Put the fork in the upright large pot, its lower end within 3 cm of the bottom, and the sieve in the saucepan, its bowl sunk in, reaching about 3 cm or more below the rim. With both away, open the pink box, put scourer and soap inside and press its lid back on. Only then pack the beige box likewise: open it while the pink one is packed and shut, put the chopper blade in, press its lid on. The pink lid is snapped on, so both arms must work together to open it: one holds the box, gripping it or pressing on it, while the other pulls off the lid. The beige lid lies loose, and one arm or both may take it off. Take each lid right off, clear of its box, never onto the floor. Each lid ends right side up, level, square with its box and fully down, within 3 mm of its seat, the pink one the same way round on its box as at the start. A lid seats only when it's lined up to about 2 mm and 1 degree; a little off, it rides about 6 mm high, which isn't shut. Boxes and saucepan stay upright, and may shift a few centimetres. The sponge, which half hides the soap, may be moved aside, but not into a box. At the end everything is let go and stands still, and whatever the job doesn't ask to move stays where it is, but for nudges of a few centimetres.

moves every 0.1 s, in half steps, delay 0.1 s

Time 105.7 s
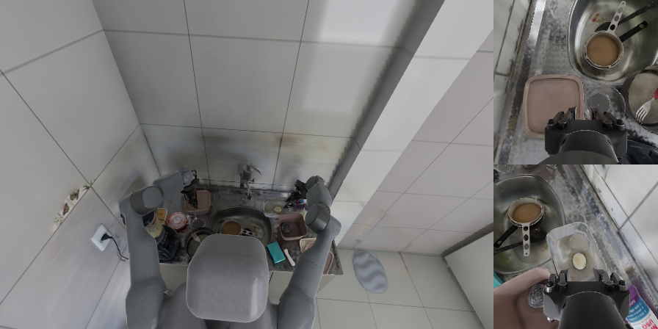C546 R565788438463591519543499590054e572679346 L425780430514599501516498401030e398662357

hold
R492510503499498496500
R488520504498496491500
R484526505497496490500
R488528504494498489500
R491526505495498491500
R490526503497496492500
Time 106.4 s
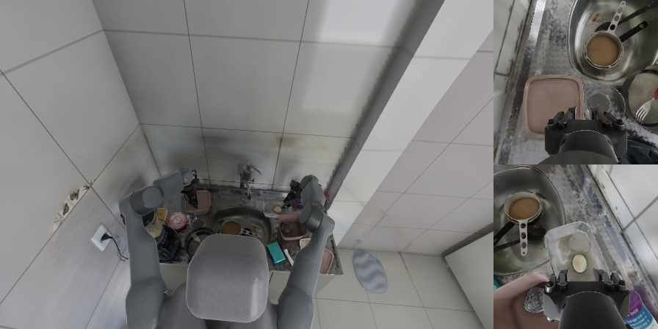C546 R561793440468593516541498591054e567681349 L425780430514599501516498401030e398662357

R491528505497498492500
R491530505495498491500
R490528503495498491500
R491528502498498494500
R494530502
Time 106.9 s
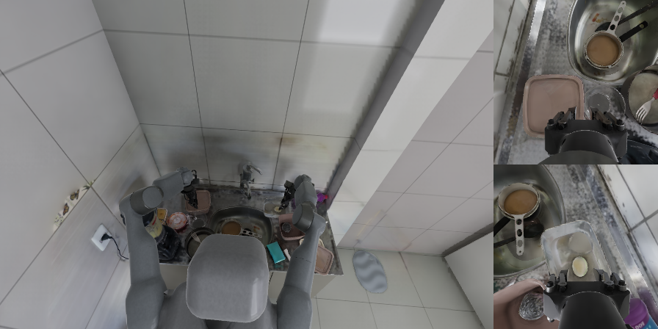C546 R558799441473595513540498592054e562687352 L425780430514599501516498401030e398662357

R498528501
R496528501
R492528503
R492526503
R493526501
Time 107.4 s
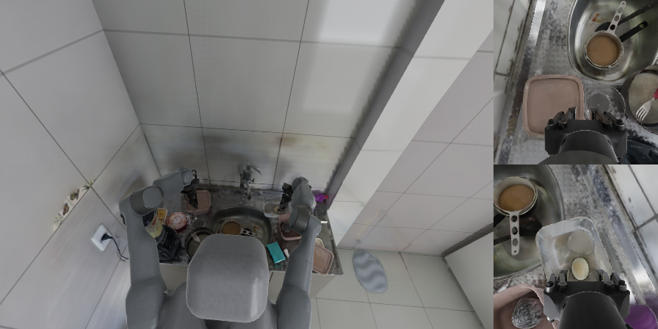C546 R557805442474596513539498592054e559693353 L425780430514599501516498401030e398662357

R491528502
R494524502
R497514500499500498472
R500504500500500500472
R501500502500500500481
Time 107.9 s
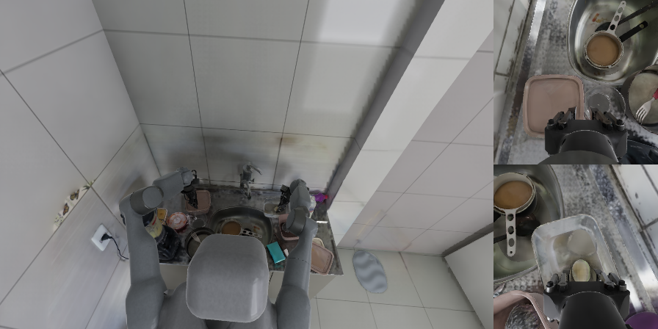C546 R555810442474596513539498592042e558698353 L425780430514599501516498401030e398662357

R502500499500500500489
R503500500500500500489
R502500499500500500489
hold
hold
R500488500
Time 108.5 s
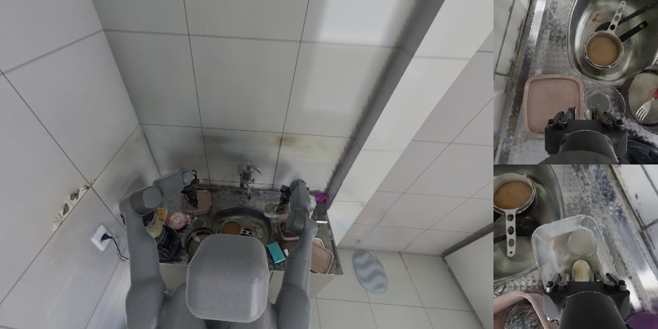C546 R555810442474596513539498592038e558697353 L425780430514599501516498401030e398662357

R500476500
R501466502
R504464502
R506474501e518476494
R504474502e518480494
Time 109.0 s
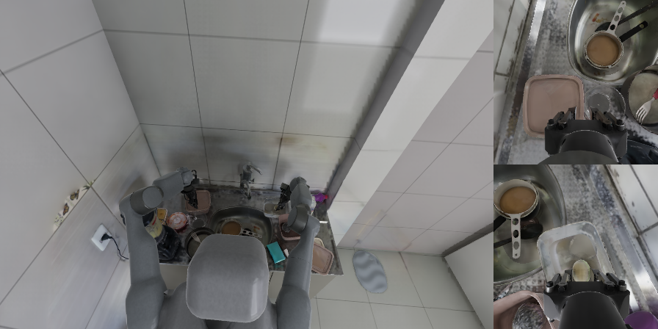C546 R555805442474596512539499592038e559692353 L425780430514599501516498401030e398662357

R497470502502502503490
R498464504
R501464502
R501466502501500502490
R503466500
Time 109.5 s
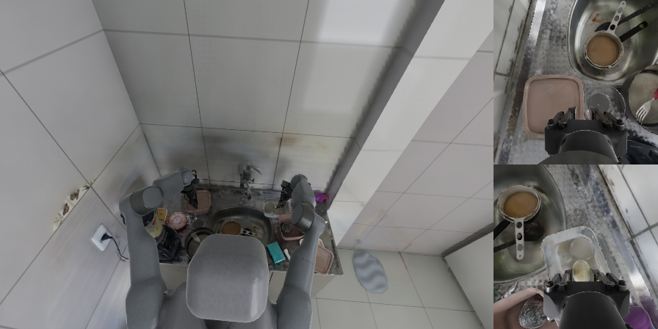C546 R554798442473595513539498592038e562686352 L425780430514599501516498401030e398662357

R503466500
R501472502
R505474496
R509474488500502500490
R512470486500504500490
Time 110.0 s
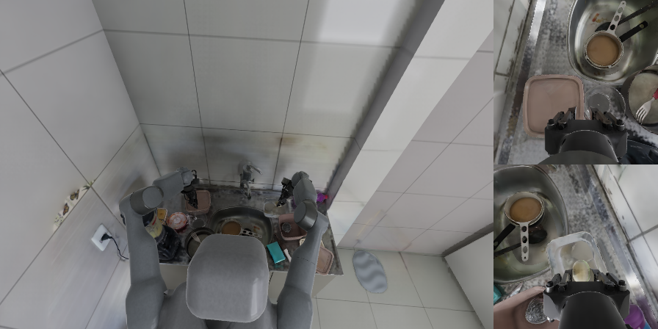C546 R553792441472595513539498592038e563682351 L425780430514599501516498401030e398662357

R513470487
R511470489500504500490
R511472489
R510472487500504500490
R515482483500506497490
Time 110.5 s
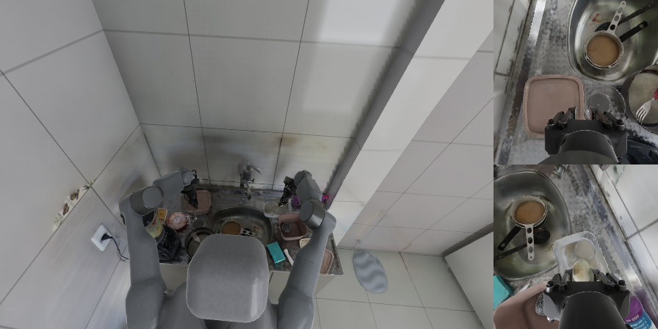C546 R555785438472595514542499591038e567673347 L425780430514599501516498401030e398662357

R518492478500506497490
R519496472499506498490
R521498471498506497490
R519496472498506497490
R517496474499506498490
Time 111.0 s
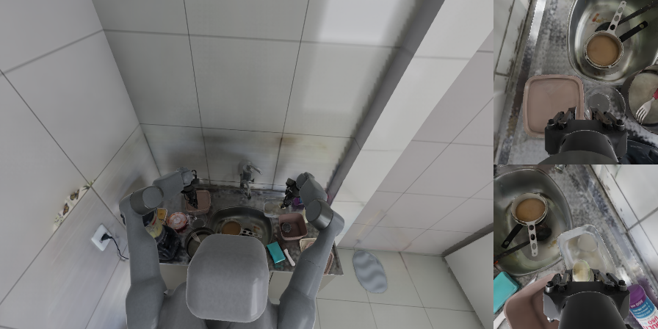C546 R558783432475596514546499589038e571667343 L425780430514599501516498401030e398662357

R520496474499508498490
R517498476499506498490
R515498478499506498490
R516498475499506498490
R517496474499506498490
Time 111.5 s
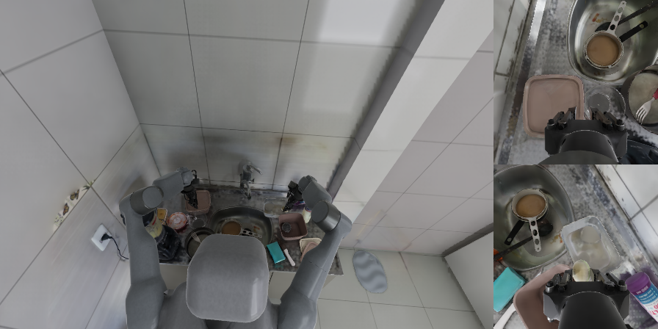C546 R562783426477596514551499586038e574662339 L425780430514599501516498401030e398662357

R517496474500506497490
R517498474500508497490
R518498471499508498490
R519498472499506498490
R515496478499506498490
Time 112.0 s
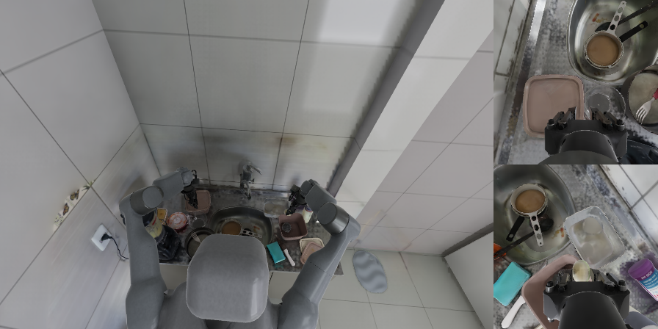C546 R565783419479597515555499583038e578658334 L425780430514599501516498401030e398662357

R514498479499506498490
R514498476499506498490
R517498474499506498490
R517498474499506498490
R517498474499508498490
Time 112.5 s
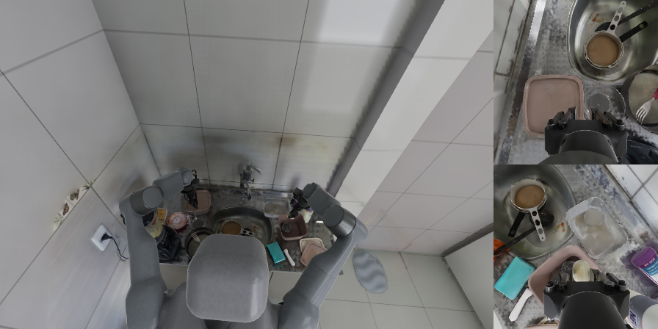C546 R569783414482597515559499581038e581655330 L425780430514599501516498401030e398662357

R516498472498508497490
R516498472498506497490
R513498477
R514504479500506500490
R515510478499506498490
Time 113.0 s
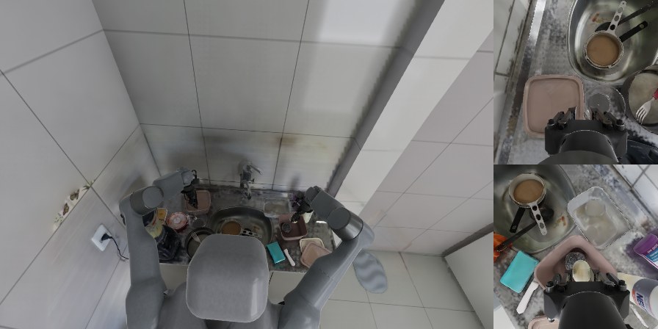C546 R572783407484598514563499578038e583653327 L425780430514599501516498401030e398662357

R516514475499506498490
R514514476499506498490
R516514475499506498490e498490494
R516514475499506498490e495490497
R517514476498506497490
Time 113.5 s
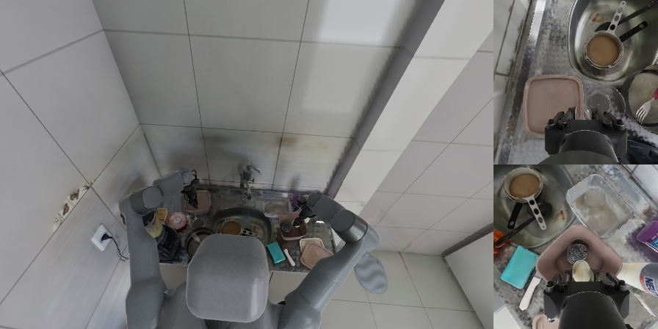C546 R575787402486598514567499574038e585652324 L425780430514599501516498401030e398662357

R507520487
R503526495
R501532494
R500532497
R502530499
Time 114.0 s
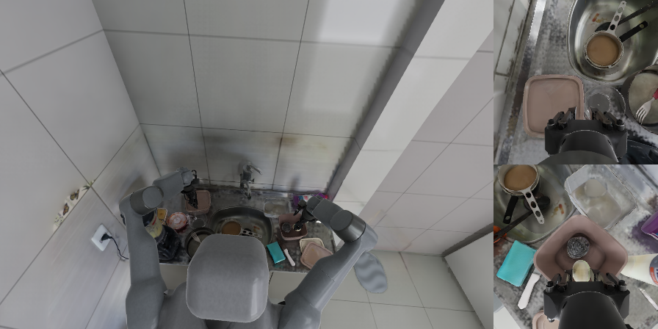C546 R577792399487598514568499573038e585654325 L425780430514599501516498401030e398662357

R502530499
R502530499
R502524499
R500524500
R498526501
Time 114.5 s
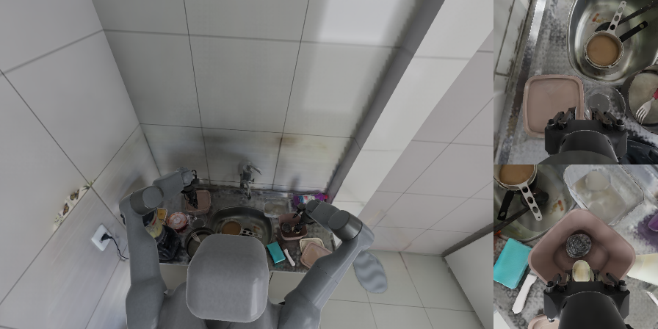C546 R577799399487598514568499573038e585658328 L425780430514599501516498401030e398662357

R500532500
R500532500
R500520500
R500518500
R500524503
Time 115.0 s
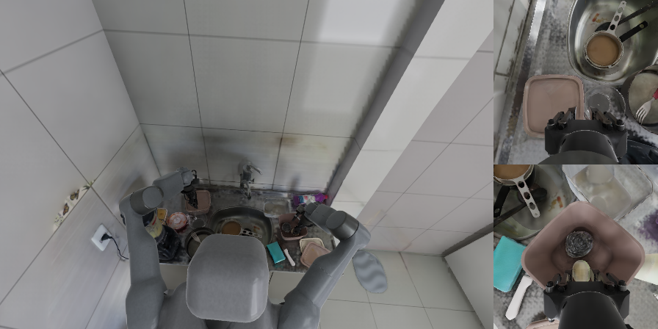C546 R577805399487598514568499573038e586662330 L425780430514599501516498401030e398662357

R500526500
R499514498500500500514
R498502501502500499511
R498498504502500499508
hold
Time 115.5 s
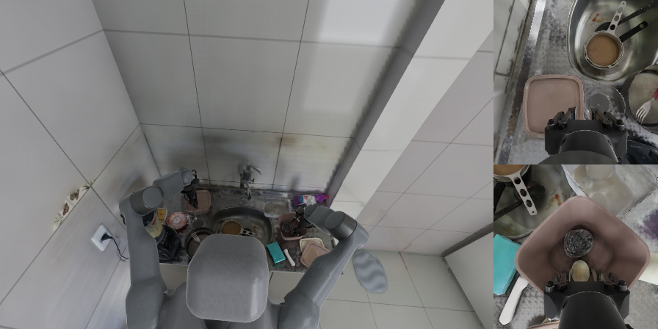C546 R577809399488598514568498573047e585664331 L425780430514599501516498401030e398662357

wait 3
R500488500
R500476500
R502470499
R503470498
R505476496
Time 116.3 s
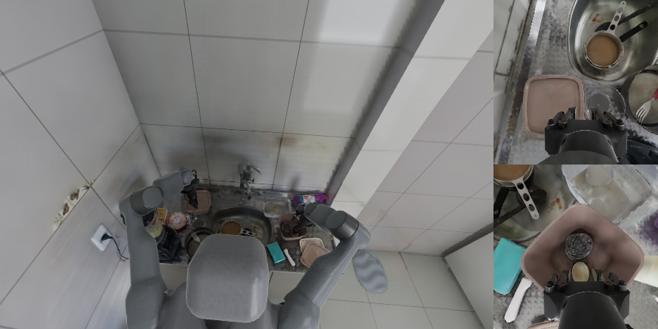C546 R576804399488598514568498573048e585661330 L425780430514599501516498401030e398662357

R506476498
R506474495
R505472496
R505472496
R505472496
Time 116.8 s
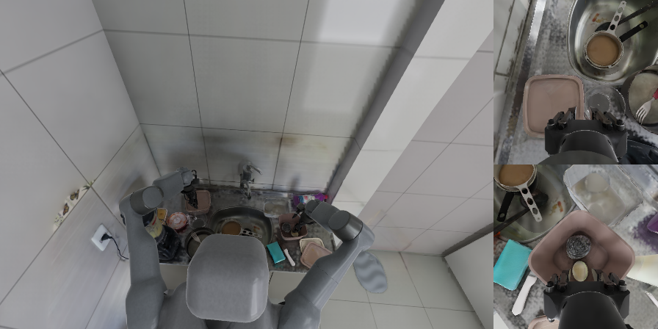C546 R576798399488598514568498573048e586657327 L425780430514599501516498401030e398662357

R506470498
R506470498
R506476498
R507478489500512500500
R508478484503522500500e501474476
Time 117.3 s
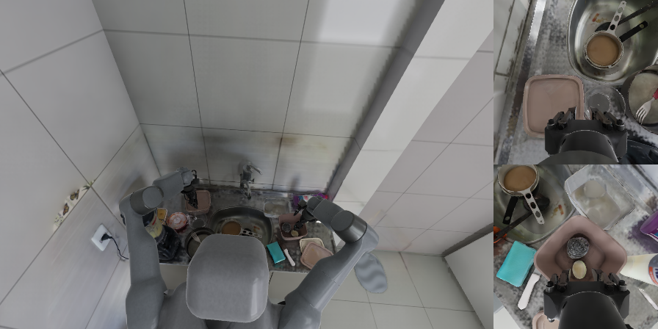C546 R577791399488598515569498572048e586652324 L425780430514599501516498401030e398662357

R508474484504524502500e503470472
R509482485502514499500
R506488485503520500500
R508494478504532502500
R509498473506536501494
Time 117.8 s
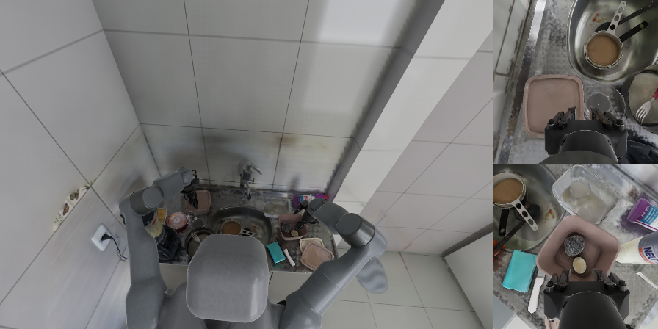C546 R578786396491598520583496556048e587647318 L425780430514599501516498401030e398662357

R507500474506536501494e507482474
R503502472505536503494e500482480
R511502471506536501500
R509502473506536501500
R506504472504536502500
